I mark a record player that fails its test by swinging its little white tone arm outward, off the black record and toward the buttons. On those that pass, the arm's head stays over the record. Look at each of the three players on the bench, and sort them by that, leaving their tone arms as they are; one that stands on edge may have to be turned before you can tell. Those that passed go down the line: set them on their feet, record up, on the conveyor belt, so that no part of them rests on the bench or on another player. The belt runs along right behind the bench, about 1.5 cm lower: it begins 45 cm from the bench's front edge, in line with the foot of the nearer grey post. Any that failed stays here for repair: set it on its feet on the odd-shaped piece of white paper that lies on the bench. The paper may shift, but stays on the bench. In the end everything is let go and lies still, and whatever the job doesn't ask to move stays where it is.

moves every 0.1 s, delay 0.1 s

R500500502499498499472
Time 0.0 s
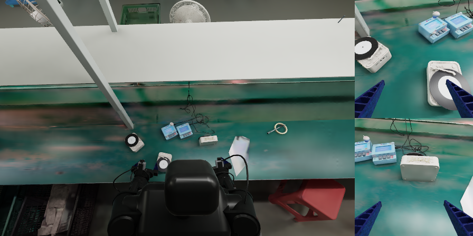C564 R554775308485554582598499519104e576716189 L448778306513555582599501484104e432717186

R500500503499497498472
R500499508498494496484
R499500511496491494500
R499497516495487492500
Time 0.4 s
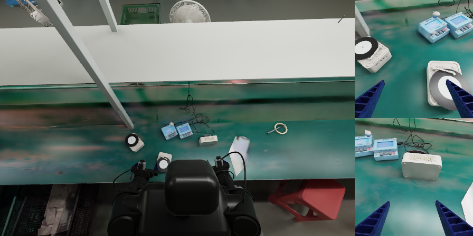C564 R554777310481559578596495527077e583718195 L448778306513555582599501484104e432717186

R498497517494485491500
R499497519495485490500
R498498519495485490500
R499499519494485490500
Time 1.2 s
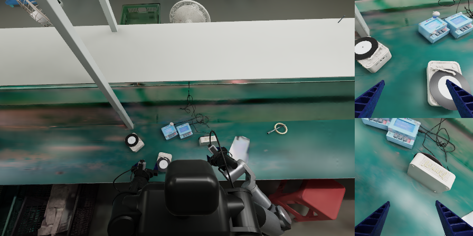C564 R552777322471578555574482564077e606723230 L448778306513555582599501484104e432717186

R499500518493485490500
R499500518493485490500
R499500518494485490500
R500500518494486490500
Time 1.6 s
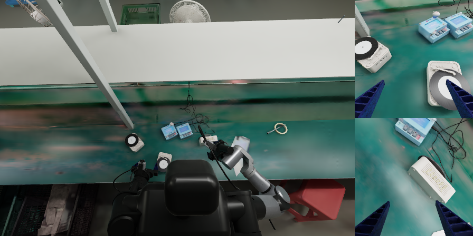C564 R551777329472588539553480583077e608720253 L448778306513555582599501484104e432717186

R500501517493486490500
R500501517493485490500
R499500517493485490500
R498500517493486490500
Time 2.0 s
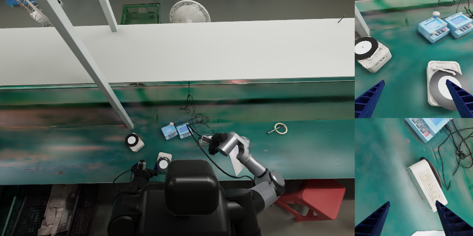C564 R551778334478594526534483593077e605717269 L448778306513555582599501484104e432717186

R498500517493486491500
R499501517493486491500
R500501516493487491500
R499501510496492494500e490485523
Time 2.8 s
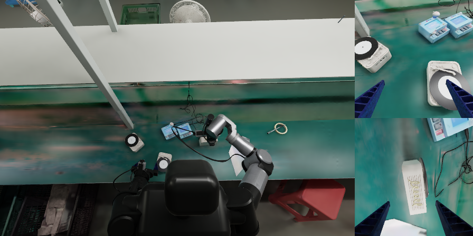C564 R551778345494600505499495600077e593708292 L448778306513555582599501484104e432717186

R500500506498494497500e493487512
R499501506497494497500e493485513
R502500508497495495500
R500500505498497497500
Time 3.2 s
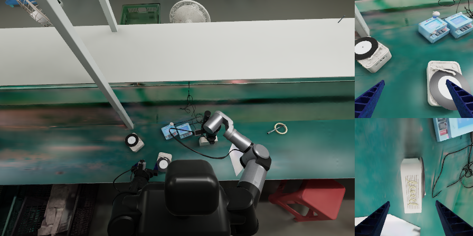C564 R550778347498600501491499600077e590705296 L448778306513555582599501484104e432717186

hold
Re502494502
Re502494502
R502500502
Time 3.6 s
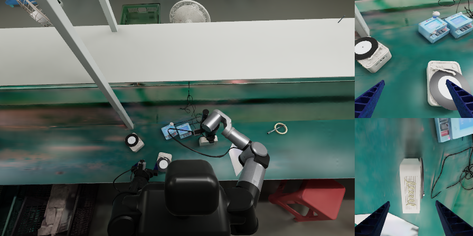C564 R550778347500600499489501599077e588703298 L448778306513555582599501484104e432717186

hold
hold
hold
hold
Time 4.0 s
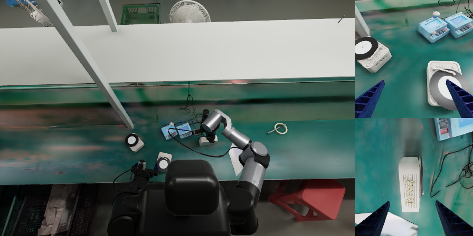C564 R550778347500600500490500599077e588703298 L448778306513555582599501484104e432717186

hold
hold
hold
R500504499
R500508499
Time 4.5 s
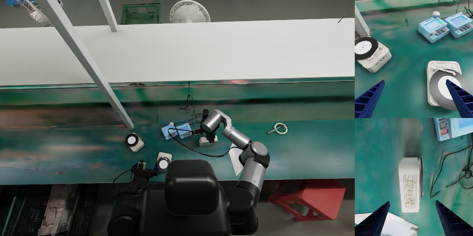C564 R550778348500600500489500599077e588703298 L448778306513555582599501484104e432717186

R500516497
R499523496
R500525496e498505499
R500524498e497503500
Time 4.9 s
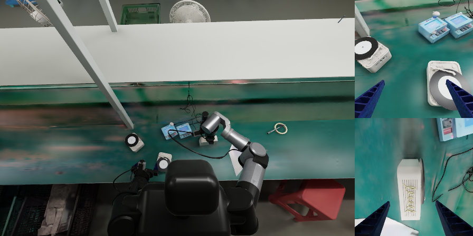C564 R550786347499600500489500599077e587705297 L448778306513555582599501484104e432717186

R501521499
R500520500
R500512499500500500460
R501505498500500500460
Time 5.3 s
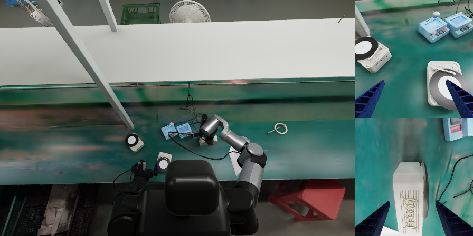C564 R550793347500600500490500599070e586707297 L448778306513555582599501484104e432717186

R500501499500500500460
R500500500500500500460
R500500500500500500460
R500500500500500500460
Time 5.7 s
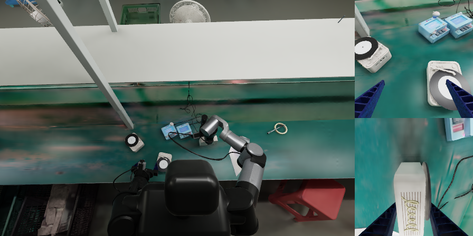C564 R550793347500600500490500599050e586707297 L448778306513555582599501484104e432717186

R500496500
R500491500
R499479500
R498469502
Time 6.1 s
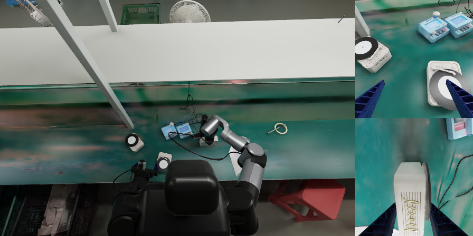C564 R551791346500600499490501599050e587706297 L448778306513555582599501484104e432717186

R498478503
R498492502
hold
hold
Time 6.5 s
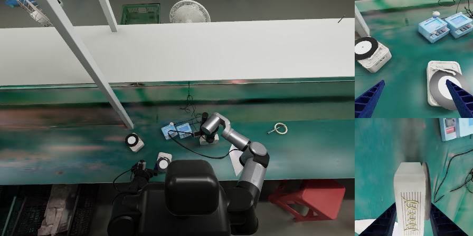C564 R550785346500600500490500599050e589703297 L448778306513555582599501484104e432717186

hold
R501498504502500500490
R503497508504500500490
R507494516508500500490
R510492522512501501490
R513491528515501501490
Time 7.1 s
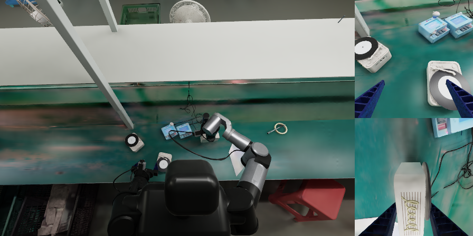C564 R552784351500600508490492599050e591703296 L448778306513555582599501484104e432717186

R514491531517501501490
R509493520511501501490
R509495521511501501490
R512496530515501502490
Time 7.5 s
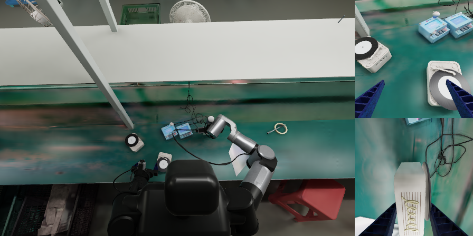C564 R557781362499596529492471595050e597702292 L448778306513555582599501484104e432717186

R511497521511501501490
R510500520511501501490
R511500529516500501490
R512501520511501500490
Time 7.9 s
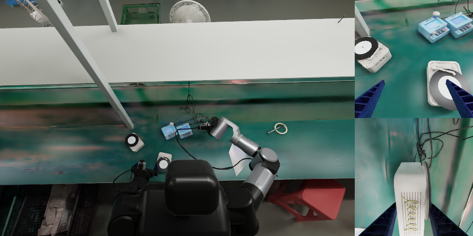C564 R561780372498589545493455589050e599704289 L448778306513555582599501484104e432717186

R512505519510501501490
R513506529515501501490
R512507520511502500490
R510510518510501501490
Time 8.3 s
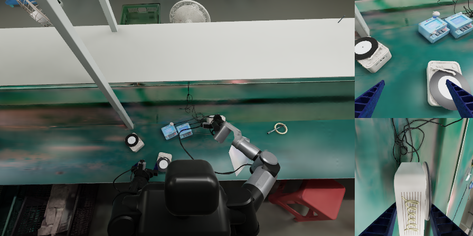C564 R567782381498580560495440580050e600708286 L448778306513555582599501484104e432717186

R511511527514501502490
R513511520511502501490
R513514520510501500490
R513514527514501501490
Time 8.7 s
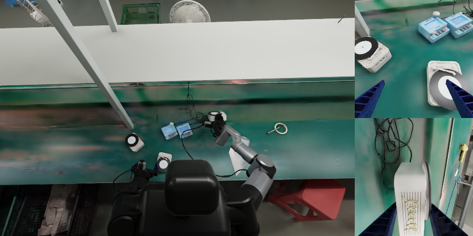C564 R571787391497567575496425566050e596715283 L448778306513555582599501484104e432717186

R513515520511502501490
R512517514507502500490
R509513515507501500490
R508514513506501501490
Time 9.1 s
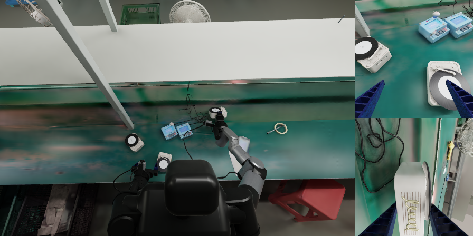C564 R574793399498555583498417555050e588723282 L448778306513555582599501484104e432717186

R508510508504501501490
R507509505502501500490
R505508505502501500490
R502508504
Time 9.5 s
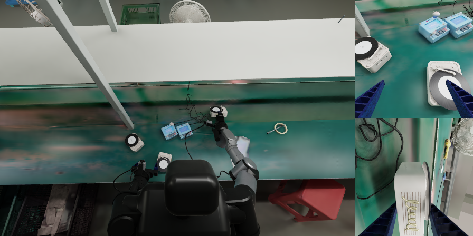C564 R576797401498552585498415552050e581726283 L448778306513555582599501484104e432717186

R502506504502501501490
R502504504
R502506502
R502504502
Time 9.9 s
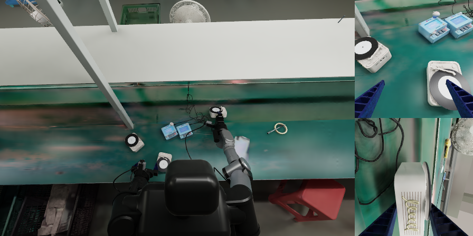C564 R577800402498550586498414550050e573728285 L448778306513555582599501484104e432717186

R501505502
R500503501
hold
hold
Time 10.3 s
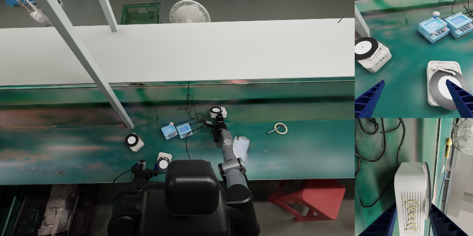C564 R577802403499550586499414550050e569728286 L448778306513555582599501484104e432717186

hold
hold
R500500499500500500517
R500501498500500500517
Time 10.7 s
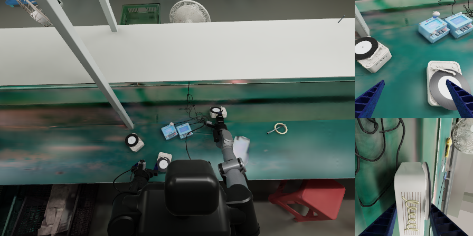C564 R577802403499550586500414550050e569728286 L448778306513555582599501484104e432717186

R500502494500500499515
R500505490
R499506487
R499504487
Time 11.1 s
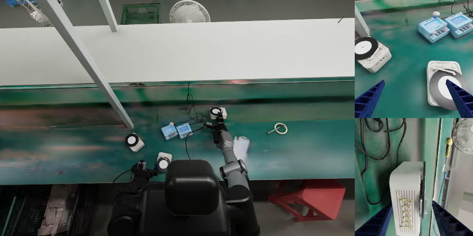C564 R577803399499550587500413550065e573730282 L448778306513555582599501484104e432717186

R500500485
R499498483
R498493478
R497490474
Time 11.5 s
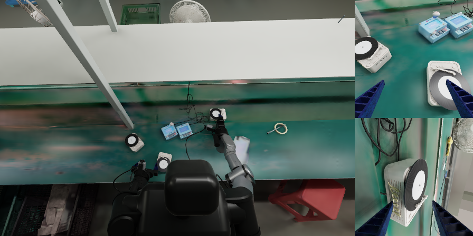C564 R578801393500550587500413550065e581732273 L448778306513555582599501484104e432717186

R497483469
R496478466
R496476466
R496477468
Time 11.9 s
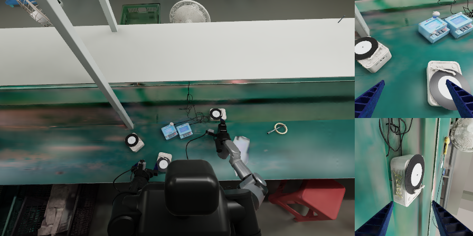C564 R578794382500550587499413550065e592731263 L448778306513555582599501484104e432717186

R496487481
R497498493
R499501498
R500502498
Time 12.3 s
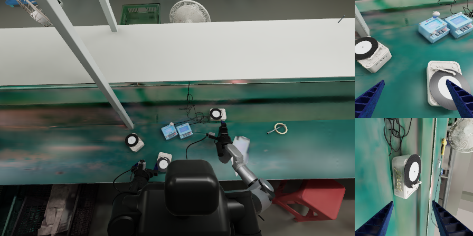C564 R577789376499550587499413550065e598730257 L448778306513555582599501484104e432717186

R499502499
R500502499
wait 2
L504504497499500500500
L507508493498500500500
L514517486495501500500
L519523482494502501500
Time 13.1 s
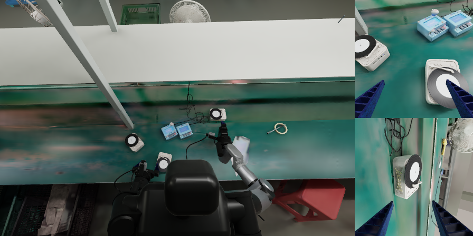C564 R577789376499550587499413550065e598730257 L450780304513557581599501483104e434717186

L516518485495501501500
L517518485495501500500
L518520484495502500500e504498498
L518521483496502500500e501498499
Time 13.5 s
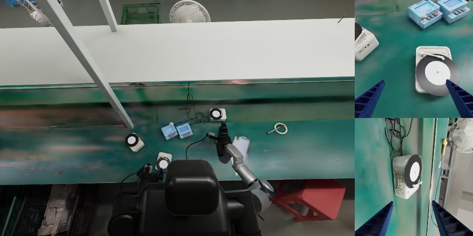C564 R577789376499550587499413550065e598730257 L457787298514562577598501481104e439717185

L515516486497502500500
L508509492
L506507494498500500500
L507508493
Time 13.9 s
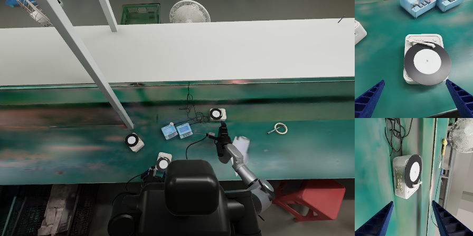C564 R577789376499550587499413550065e598730257 L462793294515565574598500479104e440717184

L508509492498501500500e498500500
L506507494e494501501
L506505496
L505504497499501500500
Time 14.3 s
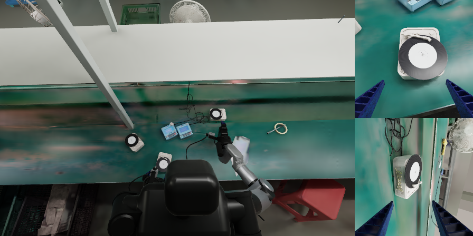C564 R577789376499550587499413550065e598730257 L464796292516567573598500479104e440717184

L504504496
L504504496
L505505496499501500500
L503504497e493502502
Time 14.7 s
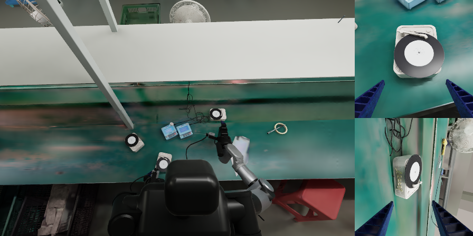C564 R577789376499550587499413550065e598730257 L466797290517567572597500478104e440717184

L501501499e493501502
hold
hold
hold
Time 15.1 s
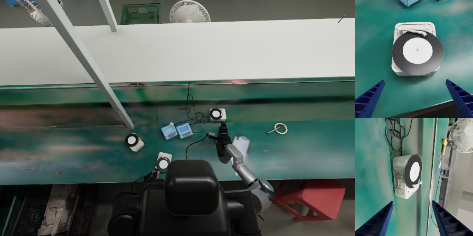C564 R577789376499550587499413550065e598730257 L466798290517568571597500477104e439718185

L502502503
L503504505
L504508509500499500500
L504511512
L504512514
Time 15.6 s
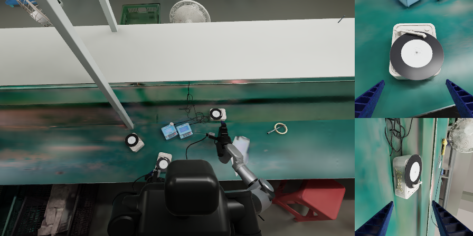C564 R577789376499550587499413550065e598730257 L467800292516568572598499478104e440720187

L503513514e494516515
L502512514e492515516
L503511512
L502507507500500501460
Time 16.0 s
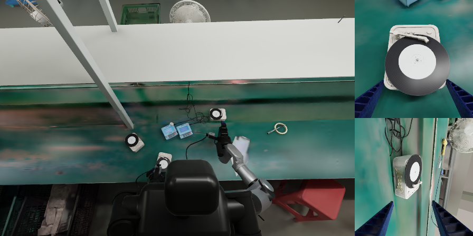C564 R577789376499550587499413550065e598730257 L468804298516568572598500478104e439726192

L500503502500500501460
L499501500500500500460e496501501
L499501500500500500460
L499501500500500500460
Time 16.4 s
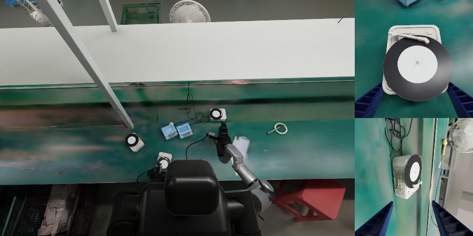C564 R577789376499550587499413550065e598730257 L469805299516568572598500478097e439727194

L499496500
L500492499
L500480500
Re500500499 L501483501e495496497
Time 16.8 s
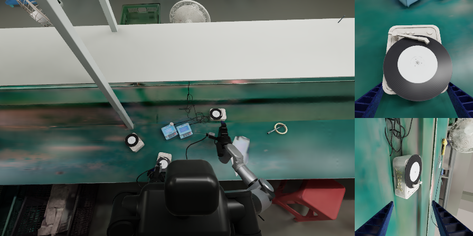C564 R577789376499550587499413550065e598730257 L468803299516569571598500478097e439727193

Re500500499 L501490502e500498498
L500485500
L500485501
L501491502
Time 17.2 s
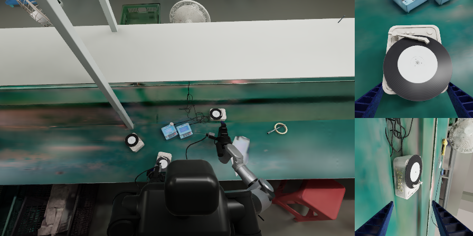C564 R577790376499550586499414550065e598730257 L468798299516568571598500478097e438725192

hold
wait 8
L498497506
L496494512
L492489524500498501490
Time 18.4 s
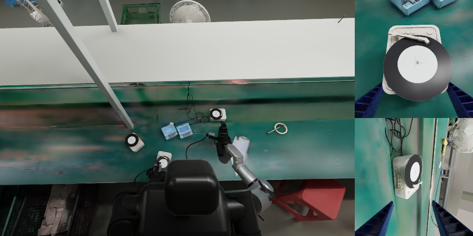C564 R577789376499550586499414550065e598730257 L468796301516568571598499478097e437727193

L490485531
L493486527e482516524
L491487528501498500490e478515527
L491488530
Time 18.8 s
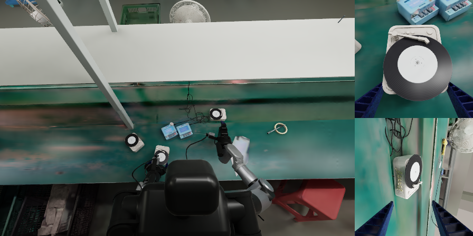C564 R577789376499550586499414550065e598730257 L464792310513569571598500481097e433732202

L490483537502498500490
L491488526
L492490526e488510527
L490492530500498500490e485510534
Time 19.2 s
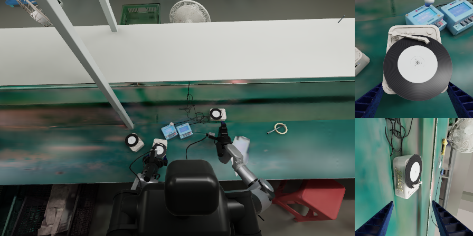C564 R577789376499550586499414550065e598730257 L462787321513569572599499483097e429738213

L487489537501497501490
L492493525
L491494526
L490496531500498500490
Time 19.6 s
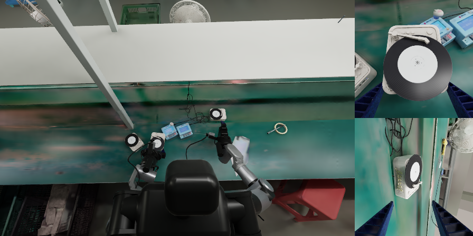C564 R577789376499550586499414550065e598730257 L458785332511568572599500486097e426741223

L486494538501497501490
L491496526e492501528
L491499526500498500490e491499527
L489502531500498501490
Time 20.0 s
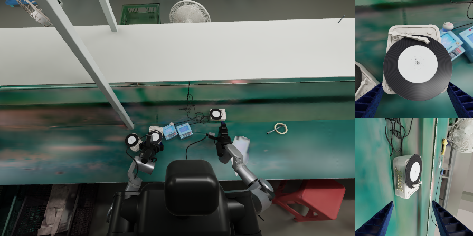C564 R577789376499550586499414550065e598730257 L455783343509568573599500488097e424742235

L487501537500497500490
L490500526
L491503526500498501490
L490507530500498501490
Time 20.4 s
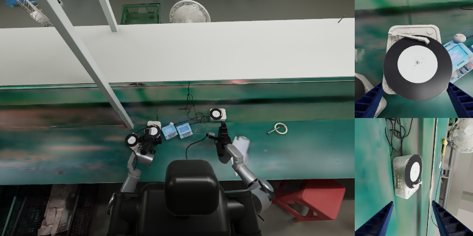C564 R577789376499550586499414550065e598730257 L451784355506568573600500491097e423742245

L488507536501497500490
L491505525
L492507524
L490511530500498500490
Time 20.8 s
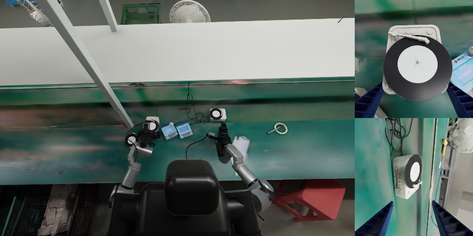C564 R577789376499550586499414550065e598730257 L447788367505568573600500493097e424741256

L487512535500497500490
L492508524
L492509523500498500490
L491513528
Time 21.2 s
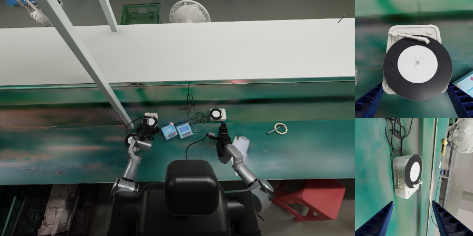C564 R577789376499550586499414550065e598730257 L443792378503568573600500496097e426738265

L489515532500497500490e505486533
L492511523
L493513520
L493516521499499500490
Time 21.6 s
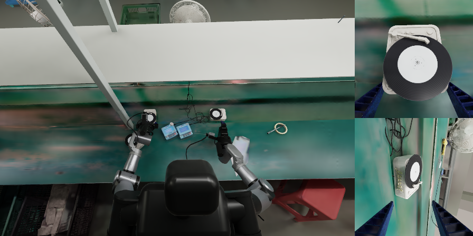C564 R577789376499550586499414550065e598730257 L440797387501568574600500499097e428735274

L493515521
L496510516
L497509511500499500490
L498510508
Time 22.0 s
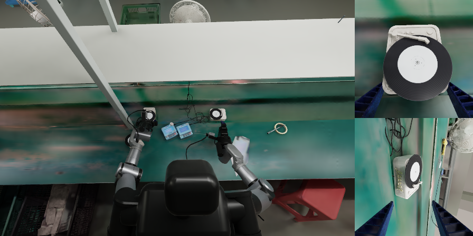C564 R577789376499550586499414550065e598730257 L438803394500568573600500500097e432730283

L499509506
L499507506
L500505505
L500503504
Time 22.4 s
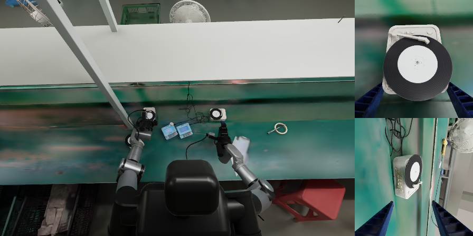C564 R577789376499550586499414550065e598730257 L437807396500568573600500501097e435727287

L500503502
L500504502
L501505502
L501504502
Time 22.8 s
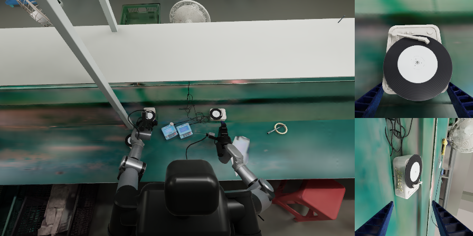C564 R577789376499550586499414550065e598730257 L437809397500568573600500501097e437725290

L501501501500499500514
L500500500500499500507
L501500500500500500506
L499502498
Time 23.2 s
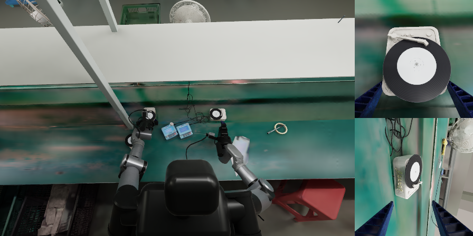C564 R577789376499550586499414550065e598730257 L437808398499567574600500501102e438724291

L499502498
L500502498
L500501499
hold
